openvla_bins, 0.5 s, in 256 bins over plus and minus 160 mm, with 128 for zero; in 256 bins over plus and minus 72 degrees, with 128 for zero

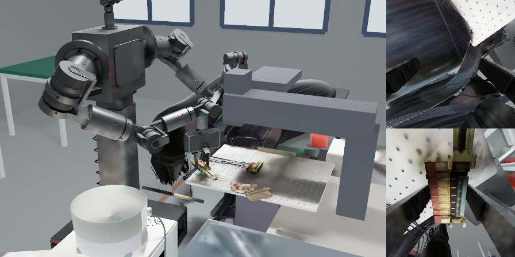R 42 172 2005, -1 94 35, -89 15 -42, 53. L 268 -102 2367, 0 94 35, -89 16 -42, 96. Camera 899, 0 -94 -34

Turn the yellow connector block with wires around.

131 128 136 127 195 152 106 128 128 128 128 128 128 255
